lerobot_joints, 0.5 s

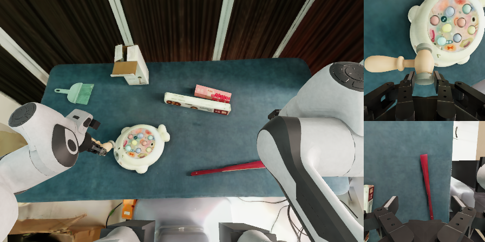R joints 0 -40 1 -154 0 113 45, 328 -248 301, -2 -1 -100, -100 -2 2, 85. L joints 17 -19 2 -162 -11 141 3, 338 341 153, 1 -13 -99, -37 -92 12, 31. Camera 150 7 871, 40 3 -92, 2 -100 -2
{"right_j1.pos": 0.1, "right_j2.pos": -39.7, "right_j3.pos": 0.9, "right_j4.pos": -154.2, "right_j5.pos": -0.2, "right_j6.pos": 113.2, "right_j7.pos": 44.8, "right_grip.pos": 100, "left_j1.pos": 16.7, "left_j2.pos": -18.6, "left_j3.pos": 1.6, "left_j4.pos": -162.5, "left_j5.pos": -10.7, "left_j6.pos": 141.5, "left_j7.pos": 3.4, "left_grip.pos": 37}

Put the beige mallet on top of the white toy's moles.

{"right_j1.pos": 0.1, "right_j2.pos": -39.7, "right_j3.pos": 0.9, "right_j4.pos": -154.2, "right_j5.pos": -0.2, "right_j6.pos": 113.2, "right_j7.pos": 44.8, "right_grip.pos": 100, "left_j1.pos": -15.1, "left_j2.pos": -24.5, "left_j3.pos": 25.2, "left_j4.pos": -171.8, "left_j5.pos": -47.8, "left_j6.pos": 156.2, "left_j7.pos": 56.0, "left_grip.pos": 0}
